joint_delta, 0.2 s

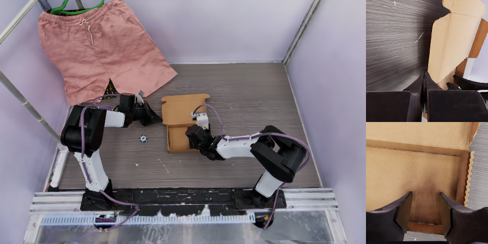R joints 52 94 38 7 30 31, 269 -71 22, 74 13 -66, 18 -98 0, 44. L joints -12 110 50 15 34 -43, 373 107 27, 44 -67 -59, 7 -63 77, 0. Camera -170 -9 944, 50 0 -87, -1 -100 -1

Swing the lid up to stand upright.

R499513479517496502501 L478478534445478493500
